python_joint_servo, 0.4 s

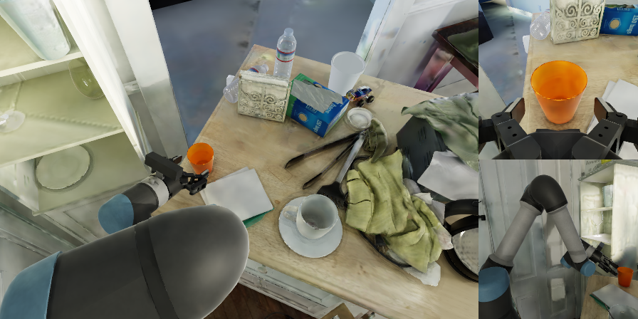R joints -186 -56 121 -199 -134 35, 588 -101 75, 42 -74 -52, -87 -50 0, 85. Camera 144 4 822, 45 -26 -85, -50 -87 0
arm.servo_j([-3.250, -0.985, 2.120, -3.477, -2.337, 0.616])
arm.gripper.move(0.085)

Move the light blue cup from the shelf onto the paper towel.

arm.servo_j([-3.091, -1.243, 2.114, -3.129, -2.440, 0.748])
